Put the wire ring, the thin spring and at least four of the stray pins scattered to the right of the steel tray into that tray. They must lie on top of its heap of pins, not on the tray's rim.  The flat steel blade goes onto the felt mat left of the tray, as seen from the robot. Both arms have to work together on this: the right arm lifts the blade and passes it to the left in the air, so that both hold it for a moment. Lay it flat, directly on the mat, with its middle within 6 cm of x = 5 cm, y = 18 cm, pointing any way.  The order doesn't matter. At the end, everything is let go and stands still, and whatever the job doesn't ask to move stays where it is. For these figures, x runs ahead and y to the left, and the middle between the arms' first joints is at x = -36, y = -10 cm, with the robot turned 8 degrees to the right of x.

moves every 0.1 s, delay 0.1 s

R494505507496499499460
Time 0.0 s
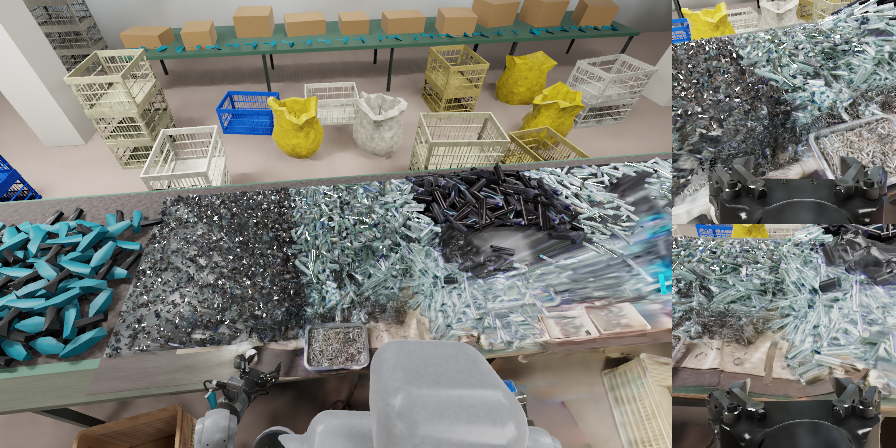C547 R608776338484559579598500520088e606723191 L443773347523556579596502471088e438730197

R487511514492499497460
R479511522490497496460
R476513525488496497476e596472559
R481509520491497497487e593455558
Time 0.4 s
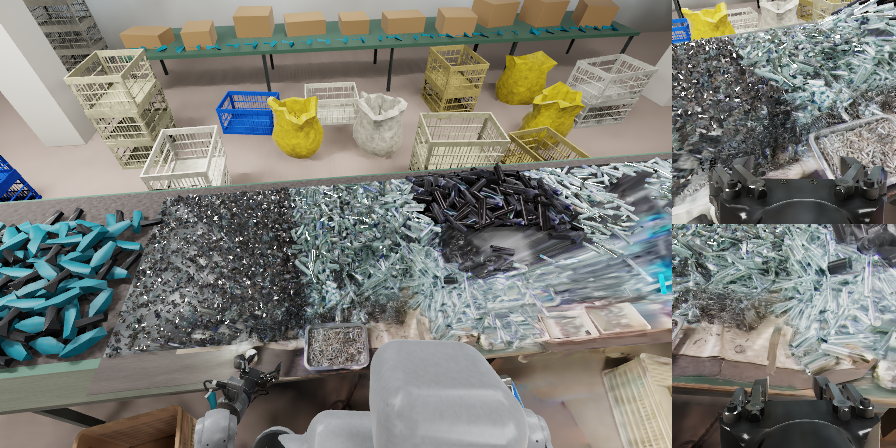C547 R603781344485569571598500521042e618725201 L443773347523556579596502471088e438730197

R481518515488496495495e585452576
R478519518486497496500
R484513518490497496500
R485512519490497496500e536459591
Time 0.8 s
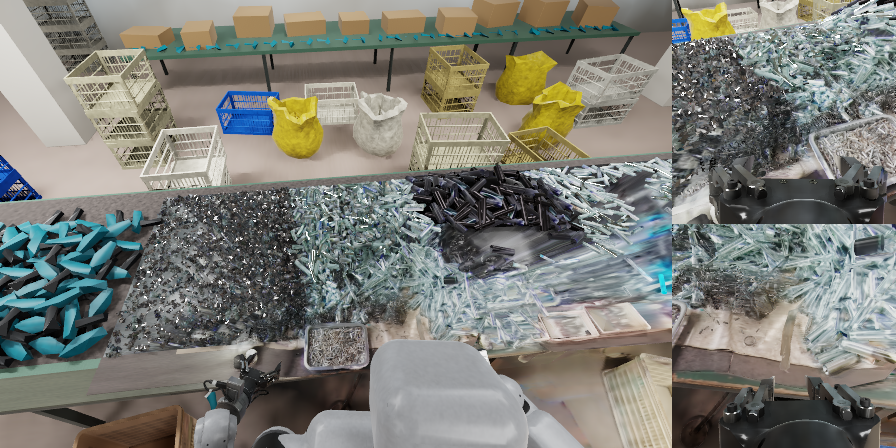C547 R595787351486580558597499525034e650710231 L443773347523556579596502471088e438730197

R482516521487497496500e523481591
R493512519490497494500
R483514523489497496500e501500574
R480516529486497494500e496486596
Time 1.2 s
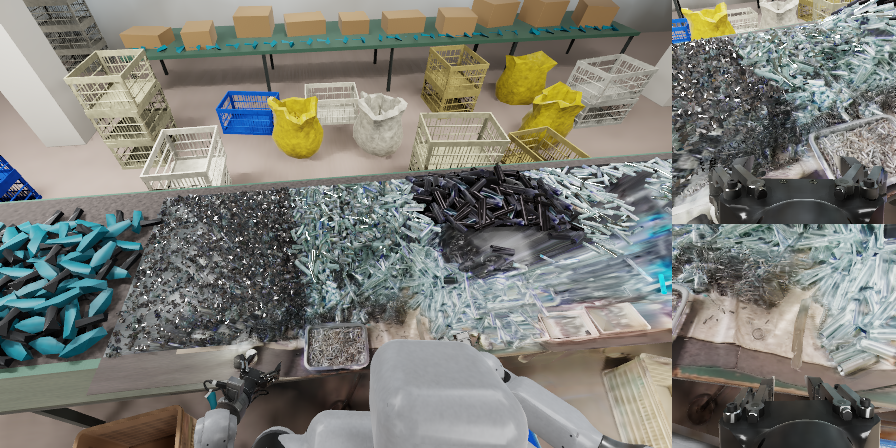C547 R588792357486588545596501528034e658703260 L443773347523556579596502471088e438730197

R484515528486497493500e493477596
R483518534483496491500e484465615
R485520540481495488500e472450629
R494516539483495486500e468444620
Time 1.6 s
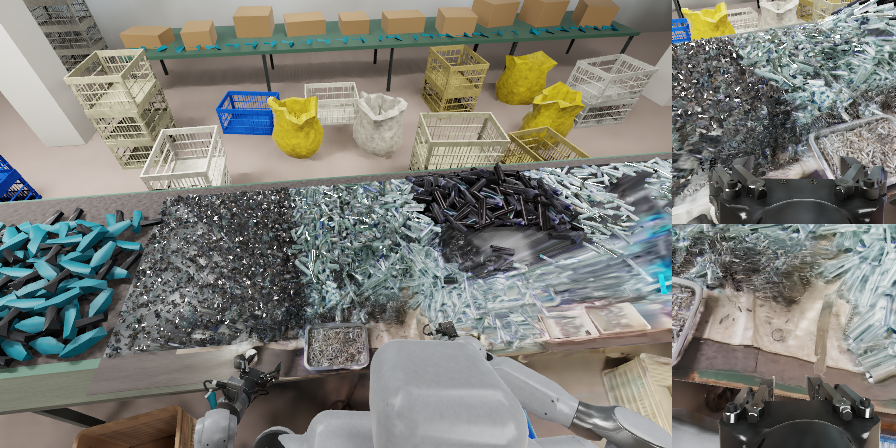C547 R578797361483592535595507529034e656703279 L443773347523556579596502471088e438730197

R501516544482496484500e454430623
R506515548483496483500e439422618
R510510545488498486500e439432590
R511512538493500490500e448458558
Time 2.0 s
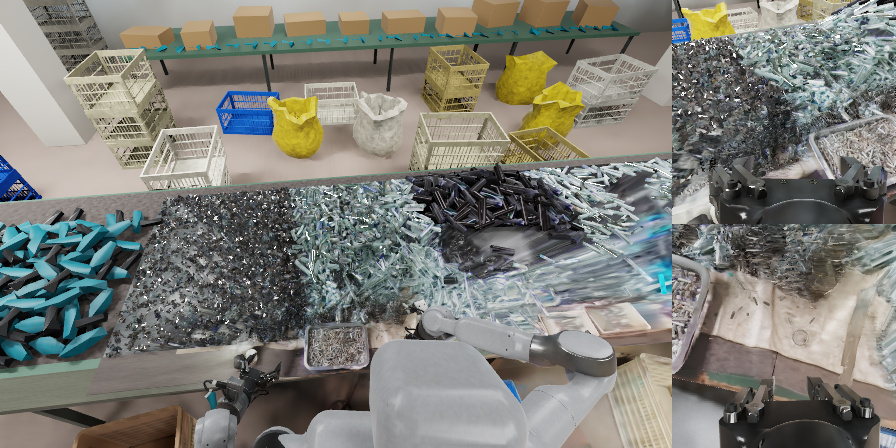C547 R570805370491599511594504535034e643689314 L443773347523556579596502471088e438730197

R503520521494500495500
R497521512495499497500
R497517510496500497500e466491525
R498512506497500498500e471489519
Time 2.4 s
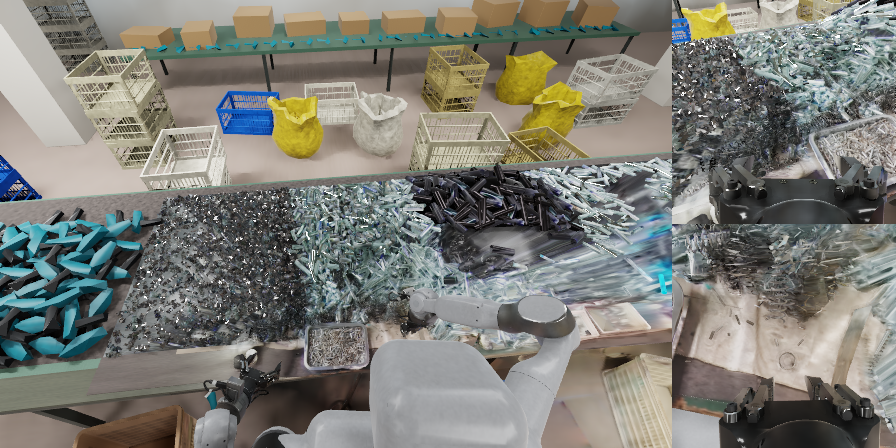C547 R570813379498600502594501535034e626679332 L443773347523556579596502471088e438730197

R501508507
R502509504
R500510501e484494509
R499509500499500500500e480490511
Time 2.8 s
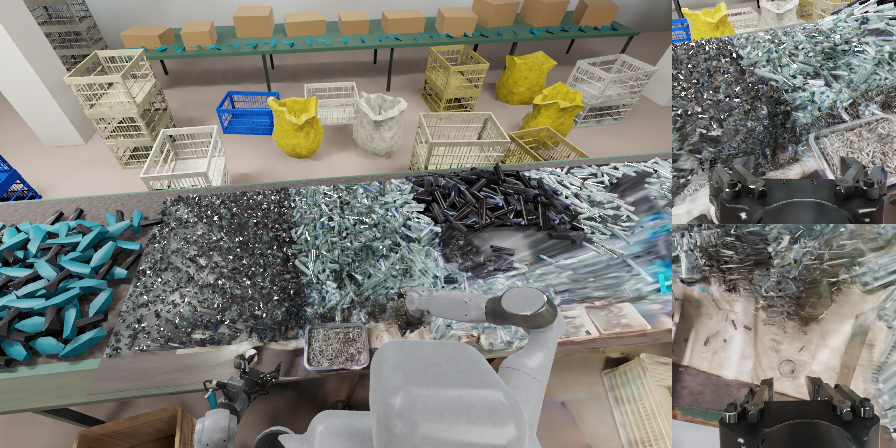C547 R569817380498600501594501535034e619677336 L443773347523556579596502471088e438730197

R502505502
R502505503
R500506501e483493508
R499507500499499499500e478490510
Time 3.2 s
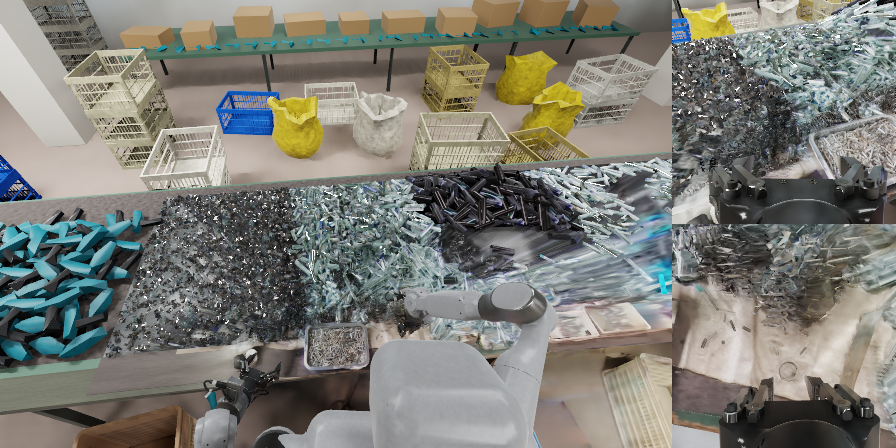C547 R569819380498600500594502535034e614675339 L443773347523556579596502471088e438730197

R502503501
R502501502
hold
hold
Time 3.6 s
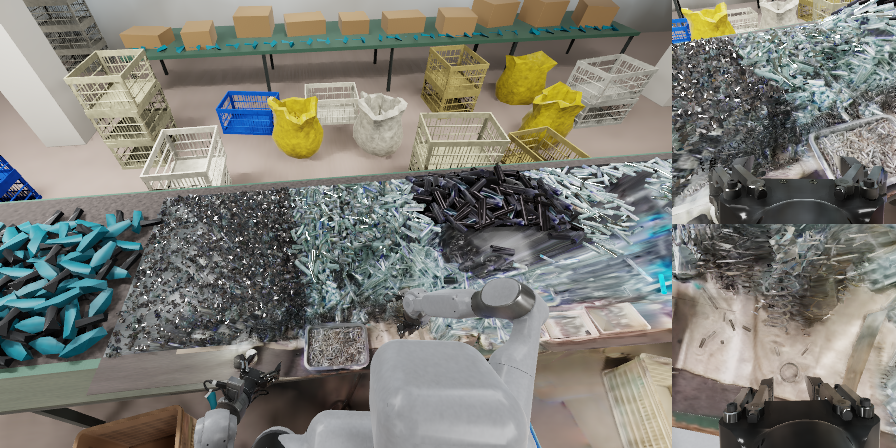C547 R569820381500600500593500536034e609674341 L443773347523556579596502471088e438730197

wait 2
R500507500
R499514502
R500515501
R500511501e484499507
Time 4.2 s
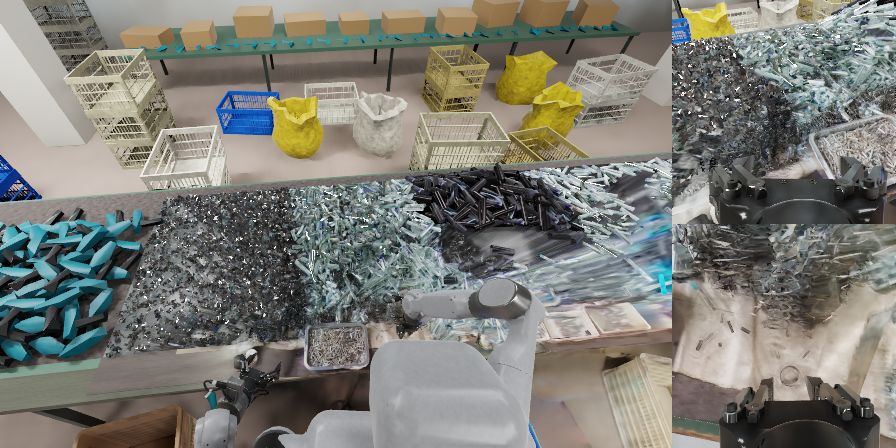C547 R569823381500600500593500536034e608675342 L443773347523556579596502471088e438730197

R500505501e482492506
R502501502
R502500502501500500486
R500501501500500500486
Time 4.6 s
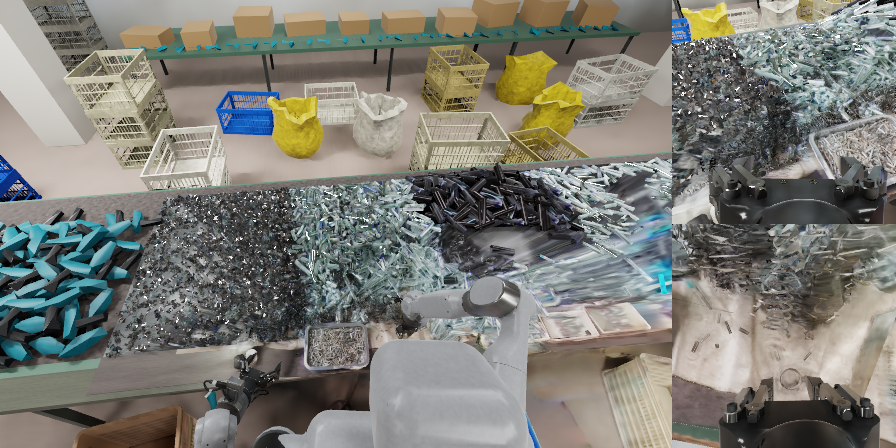C547 R569825382500600500593500536030e603674344 L443773347523556579596502471088e438730197

R500500500500500500470e490494503
R501499500500500500476e488492503
R501498500500500500477
R501498500500500500477
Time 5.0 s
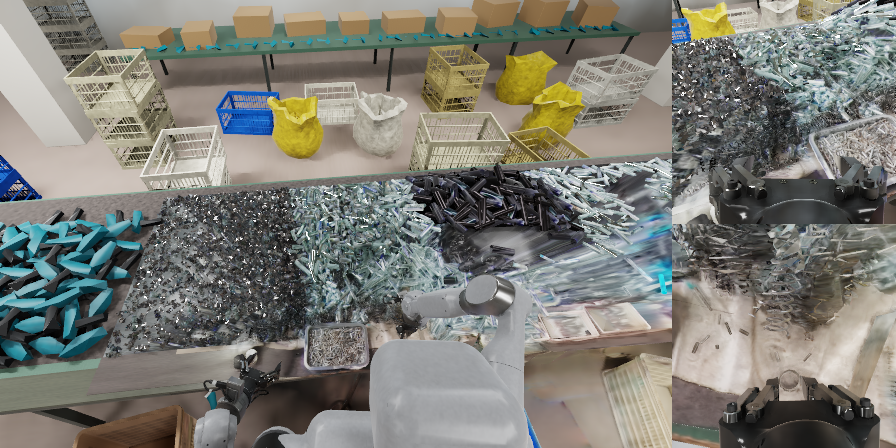C547 R569825381500600500593500536023e601673344 L443773347523556579596502471088e438730197

R499494500
R500489500
R500482500
R501477500e499478495
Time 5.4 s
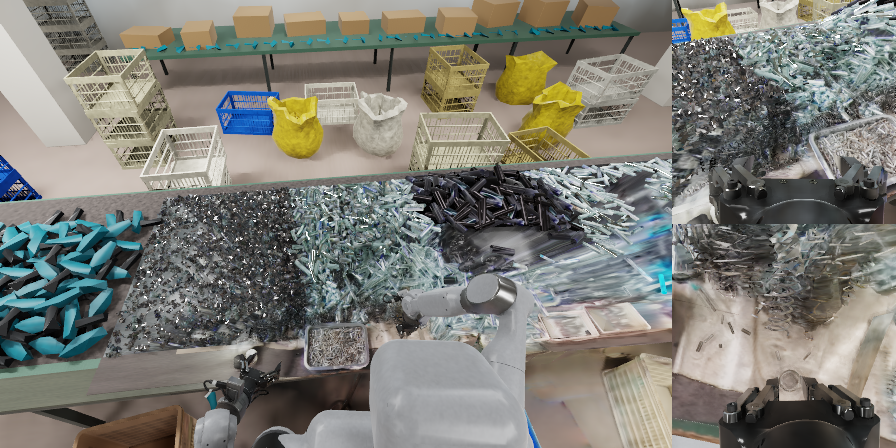C547 R569821381499600499593501536023e601669344 L443773347523556579596502471088e438730197

R501473500e499475494
R501472500
R500483499
R501494500
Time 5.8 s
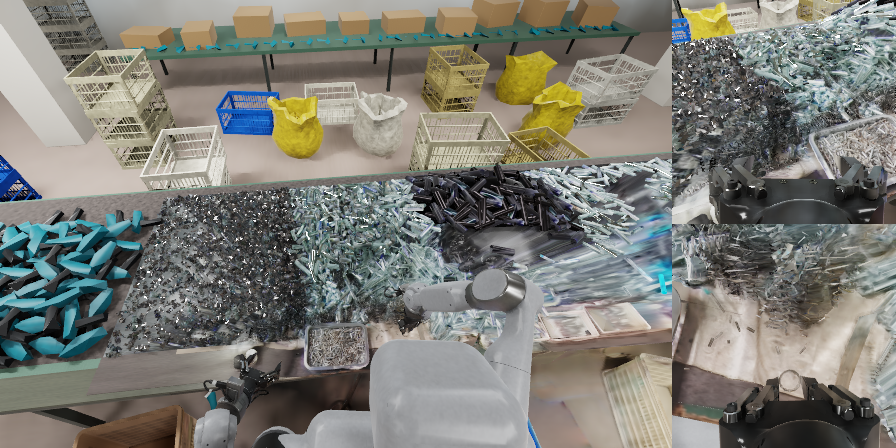C547 R569812382499600500593501536023e601662342 L443773347523556579596502471088e438730197

hold
hold
hold
R486500500500502500490
R471501500
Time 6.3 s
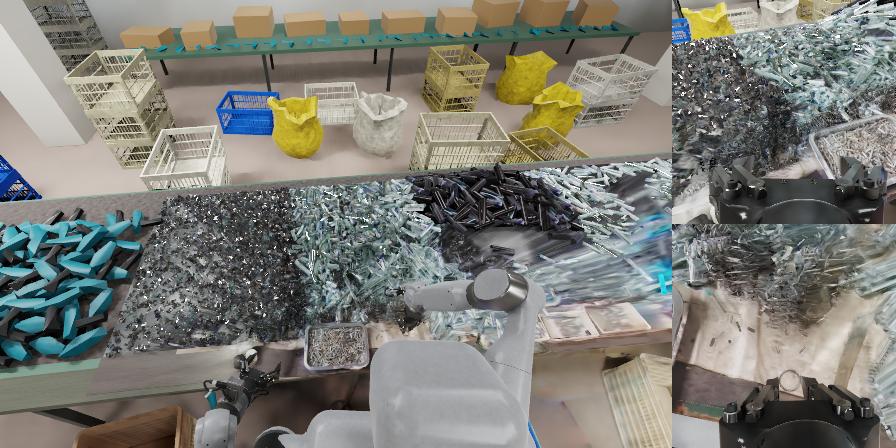C547 R569811382500600500594500535023e600661342 L443773347523556579596502471088e438730197

R460501500501501500490
R462501501501502500490
R462500501e496516506
R475500501e507518503
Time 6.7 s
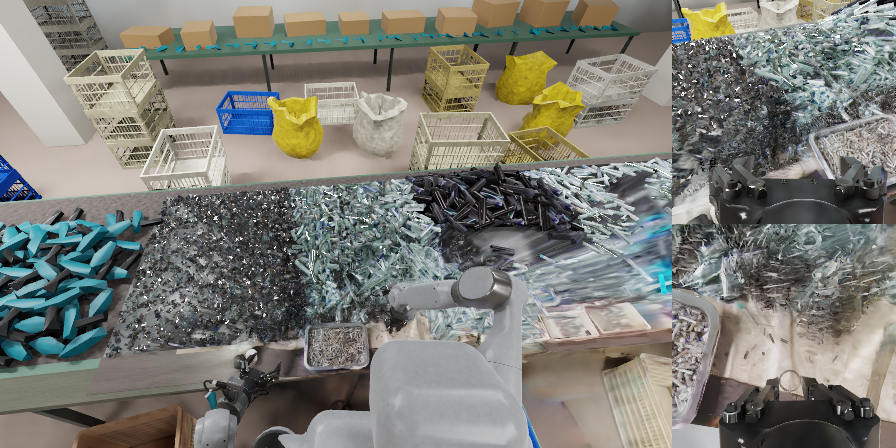C547 R555811382500600500595500533023e593663344 L443773347523556579596502471088e438730197

R473501500499502501490
R469501501500503500490
R460500502e495522506
R474500501500501501490e509525503
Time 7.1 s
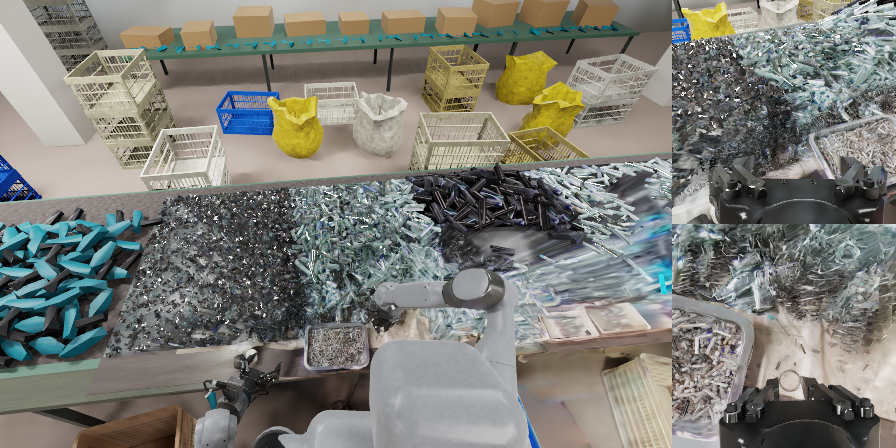C547 R541811382501600500595499531023e591669346 L443773347523556579596502471088e438730197

R473501500
R469500502500503500490
R460500500e490527505
R474500501e504530502
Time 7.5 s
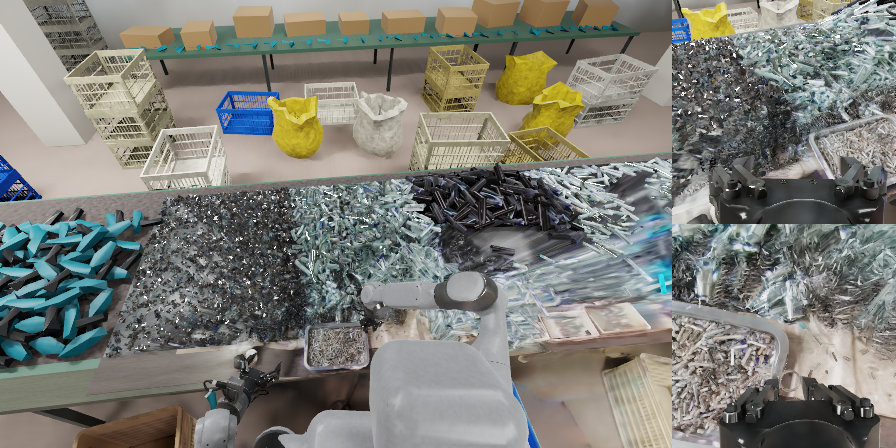C547 R531811382500600500596500528023e589675348 L443773347523556579596502471088e438730197

R474502500500502502490
R470501502500503501490
R465501500e487528502
R475501502501501500490e498532500
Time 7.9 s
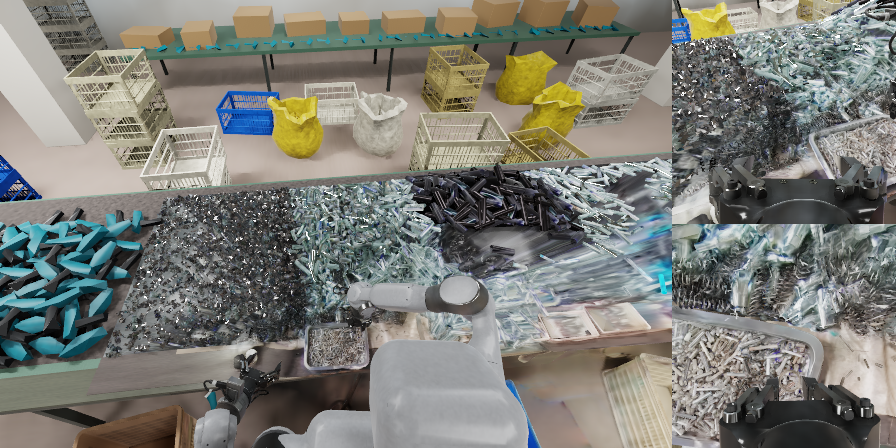C547 R518811382500600500596500526023e586685349 L443773347523556579596502471088e438730197

R484509500
R489512501
R491513500e499529497
R493510500500501500490e504532496
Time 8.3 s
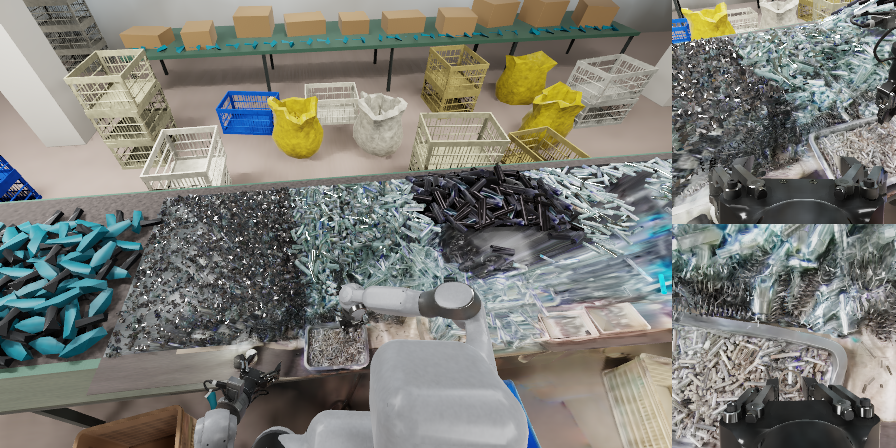C547 R513815383500600501597500526023e585694349 L443773347523556579596502471088e438730197

R496506498499502501514
R498502501500501501511
R500500502500500500509e506514497
R500499501e507517496
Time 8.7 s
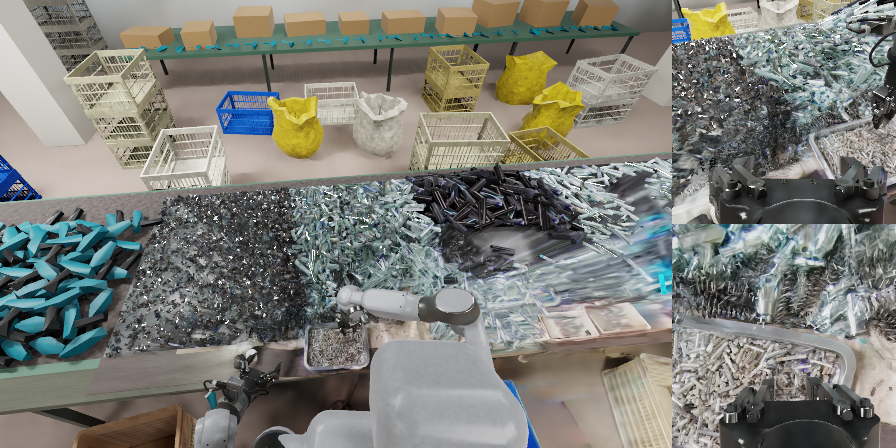C547 R512816382500600500597500525033e586701348 L443773347523556579596502471088e438730197

R499492500
R500484501
R499488501
R499495501e504506498
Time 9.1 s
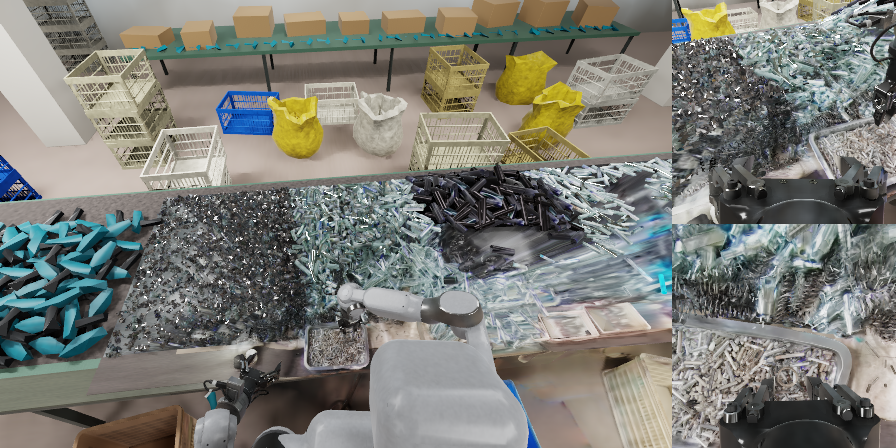C547 R512813382499600500597501524033e588703347 L443773347523556579596502471088e438730197

Re503508498
hold
hold
hold
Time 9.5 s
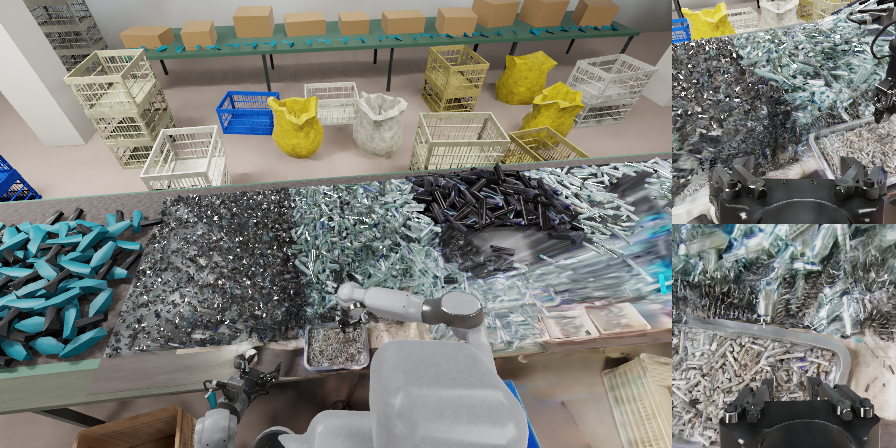C547 R512813382500600500597500524033e590704347 L443773347523556579596502471088e438730197

R514500501500502500500
R528501503500503500500
R536501505500504500500
R535500503500504500500e532507489
R535500503500504500500e532508488
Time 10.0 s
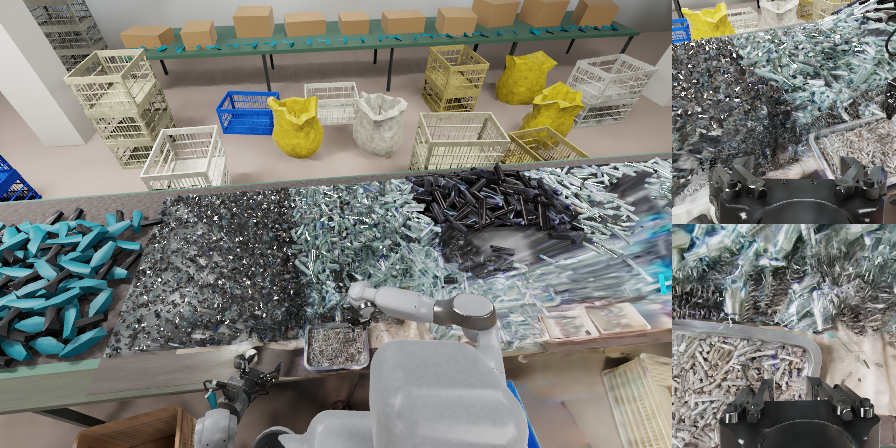C547 R523813384500600500598500520033e597704345 L443773347523556579596502471088e438730197

R520501500
R520500501500502500500
R527500502500502500500
R538501505500504500500
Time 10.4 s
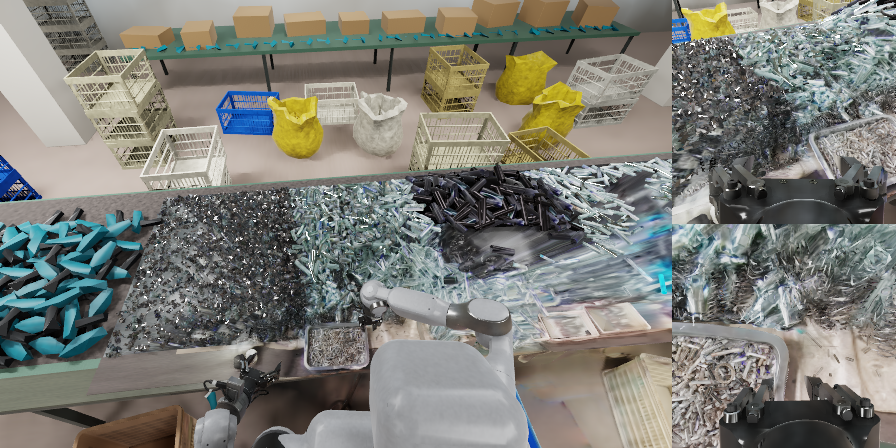C547 R534813384500600500599500516033e606705341 L443773347523556579596502471088e438730197

R522500502
R522500502500502500500
R528500503500502500500
R539500506501504500500
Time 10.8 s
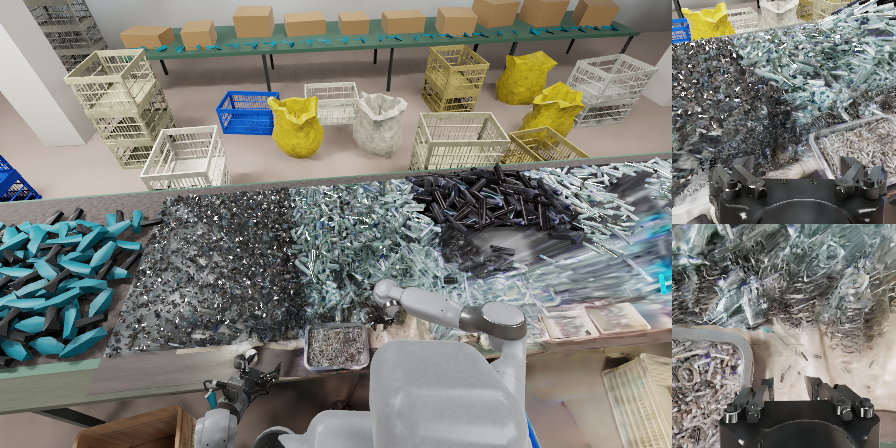C547 R545813385499600499599501512033e614704338 L443773347523556579596502471088e438730197

R522500503
R522500503500503500483
R527500506500503500483e512490494
R538500509500504499488e515485493
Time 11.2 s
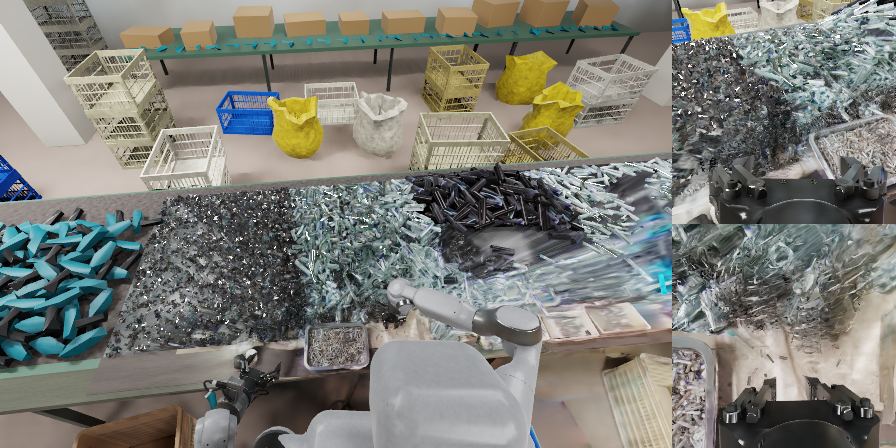C547 R558814387499600500600501507019e621702334 L443773347523556579596502471088e438730197

R524500507
R524500508500503500500
R529500509500503501500
R540499513501505499500
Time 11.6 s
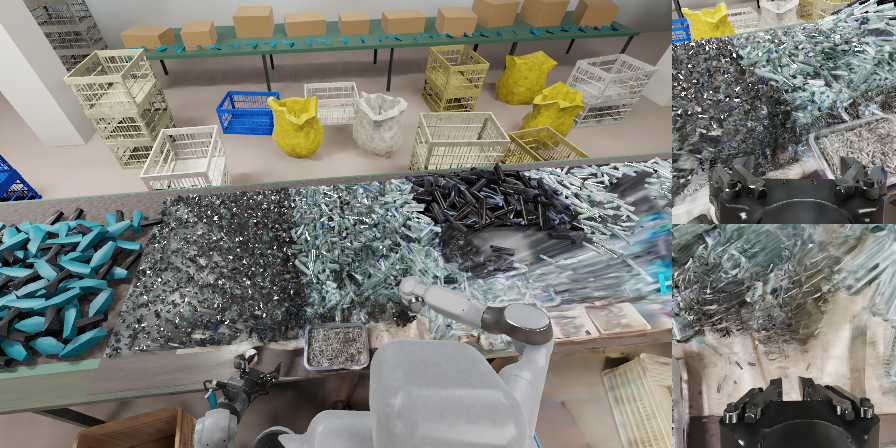C547 R567814389498600499600502504017e624696333 L443773347523556579596502471088e438730197

R526499509501503498500
R523500508500502499500e495479504
R528500511500503500500e490470507
R540499516501504499500
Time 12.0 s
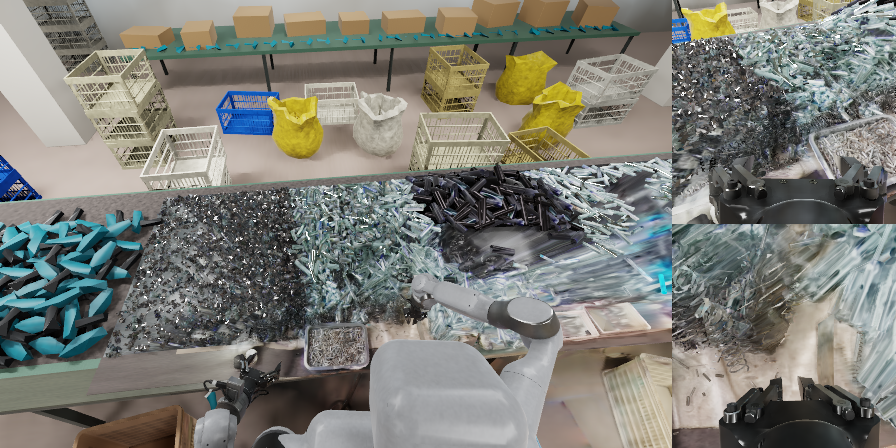C547 R578814392498600500600502500017e624688333 L443773347523556579596502471088e438730197

R525499511
R523500509500502499500
R522501509500503500500
R529500511500503498500
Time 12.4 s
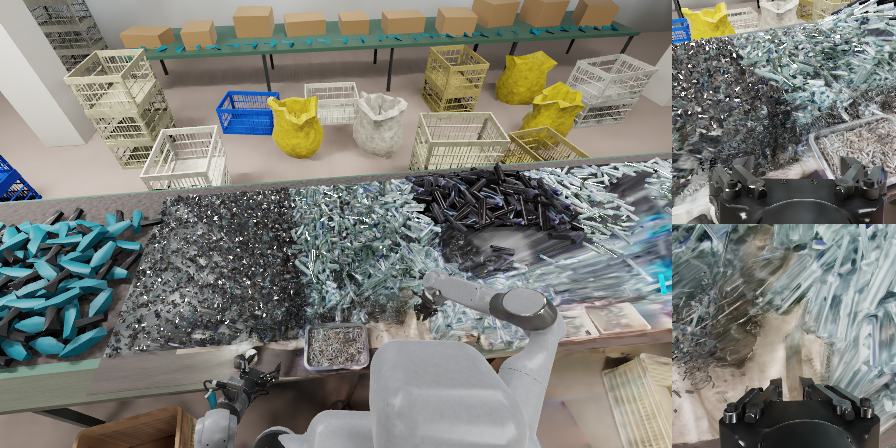C547 R590814397498600500600502495017e620679336 L443773347523556579596502471088e438730197

R523500509e484487508
R516498508501501499500
R513503506e499502501
R506507503
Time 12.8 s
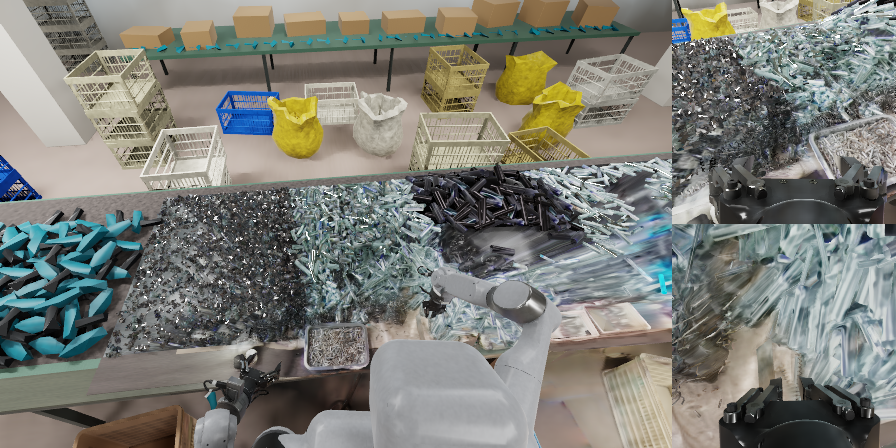C547 R597815399499600500600501493017e616675338 L443773347523556579596502471088e438730197

R505509502
R503507502500501500500
R503506502
R502506502
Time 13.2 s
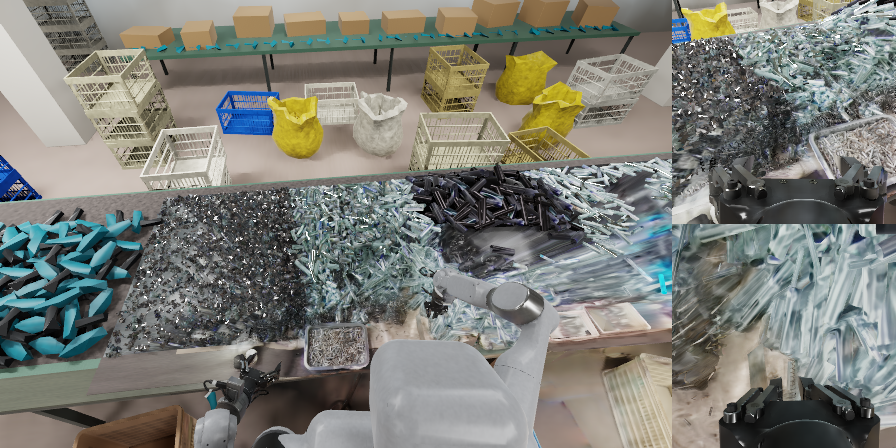C547 R599817400499600500600501492017e616677338 L443773347523556579596502471088e438730197

R501506502
R501505502
R500503501
hold
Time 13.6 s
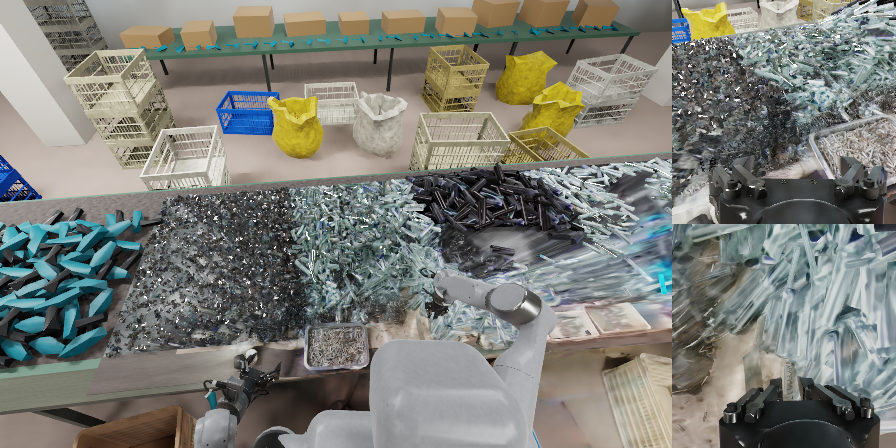C547 R600819400499600500600501491017e615679339 L443773347523556579596502471088e438730197

R498500501
R498500501
R498500501
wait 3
R500508500500497500500
R500516500500493500500
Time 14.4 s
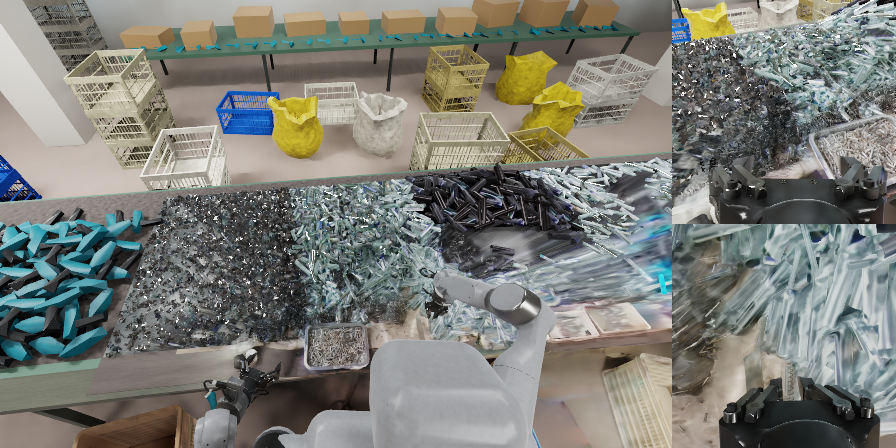C547 R599820401499600501600501493017e615680339 L443773347523556579596502471088e438730197

R500516498499495499500
R502511499
R502506501
R502503500
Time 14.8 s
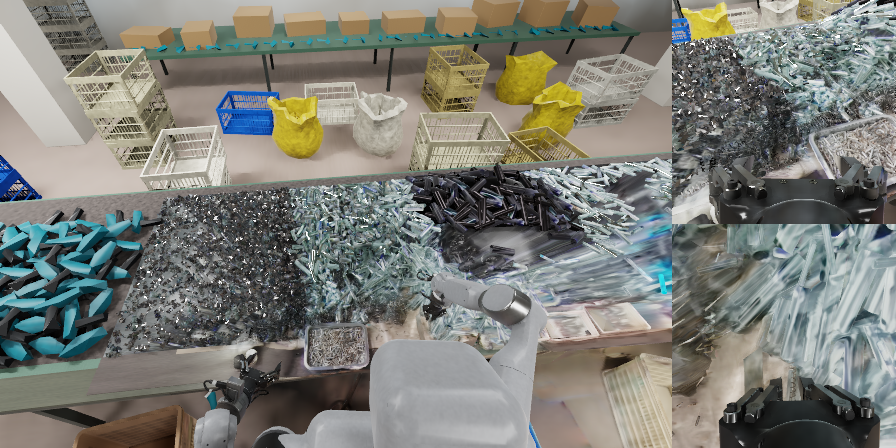C547 R599825400500600500600500498017e612683341 L443773347523556579596502471088e438730197

R502502500500500500491
R501502499500500500491e494497503
R501501499500500500486e493496503
R500500499500500500490
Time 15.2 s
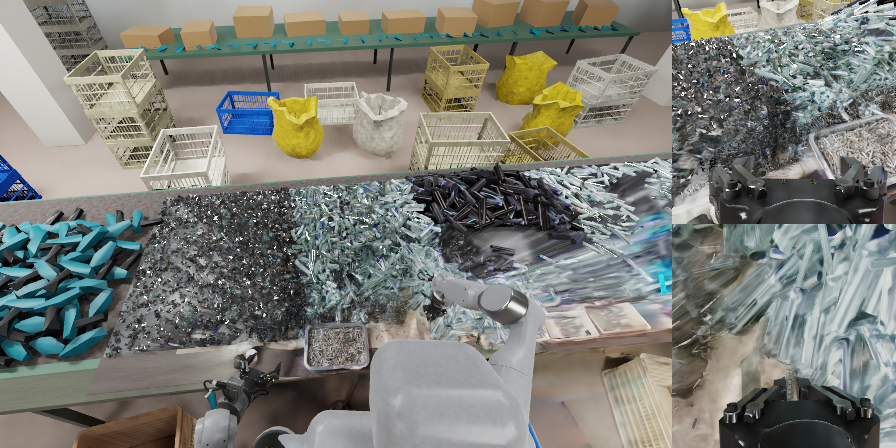C547 R600826401500600500600500498010e611683341 L443773347523556579596502471088e438730197

R500500499500500500491
R500499499500500500491
R501494499
R501488499
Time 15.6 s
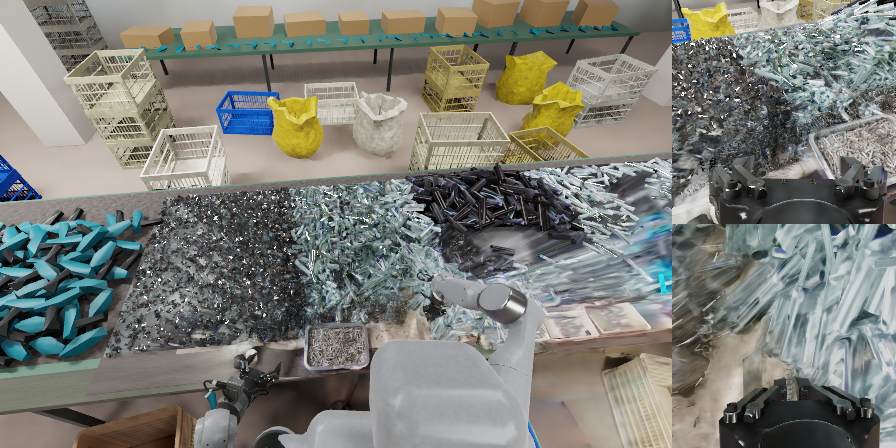C547 R599825400500600500600500498009e611681341 L443773347523556579596502471088e438730197

R502480502
R502475501
R502471501
R502468501
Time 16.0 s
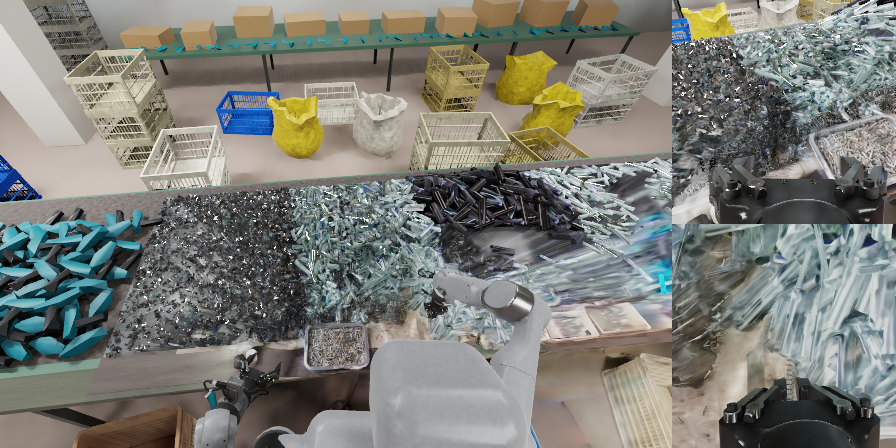C547 R599818400499600500600501498009e611676340 L443773347523556579596502471088e438730197

R500479501
R501492501
hold
hold
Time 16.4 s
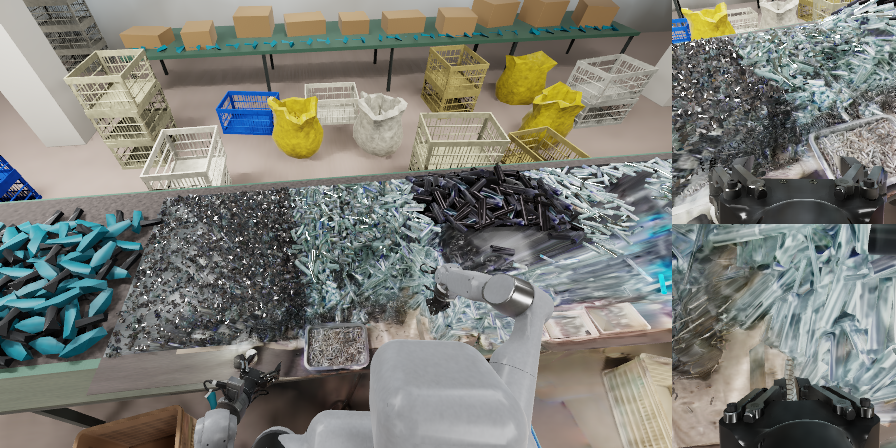C547 R599811400500600500600500498009e608668340 L443773347523556579596502471088e438730197

hold
R488500495500499500491
R475499489500498500491
R466499485500497500491
R465499485500497500491
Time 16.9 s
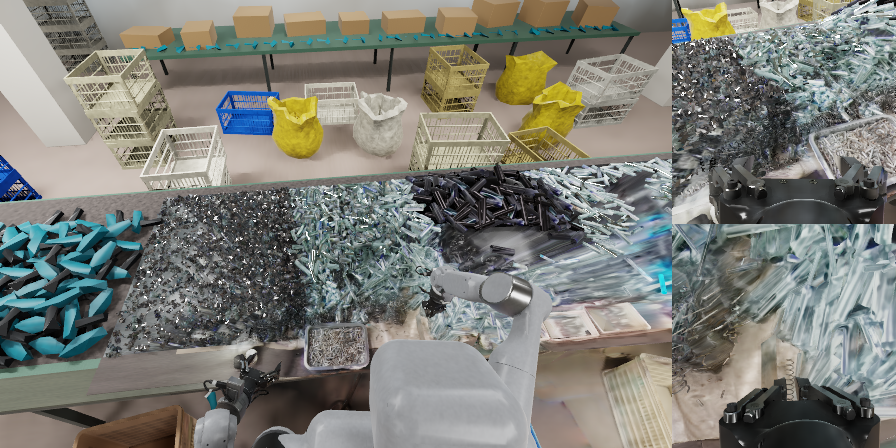C547 R592811397500600500600500500009e607667341 L443773347523556579596502471088e438730197

R465499484500497500491e503499499
R479499490e509503497
R478500490500498501491
R474500487500497500491
